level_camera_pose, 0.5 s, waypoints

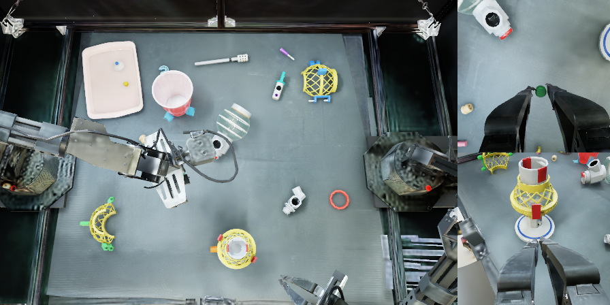R 124 825 -51, -78 34 52, 56 0 83, 0. L -94 792 169, 32 94 9, 35 -2 -94, 12. Camera 934, 1 96 27, 100 -1 0
R531706237422534552556500583000 L477698292532594509535498406012

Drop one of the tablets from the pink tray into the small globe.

L498690265535594496494499400007
